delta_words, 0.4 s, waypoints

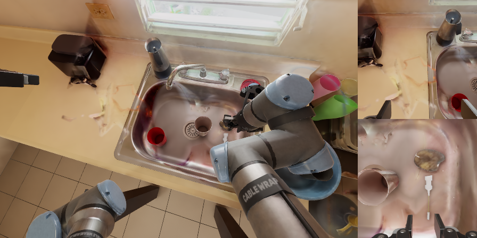R 146 600 166, -14 99 3, 96 14 -25, 31. L -393 254 209, 11 87 48, 97 1 -25, 88. Camera 823, -12 94 33, 99 12 0

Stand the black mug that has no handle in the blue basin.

R left 70 down 49 away 43 tipaway 1 tipleft 4 close 1
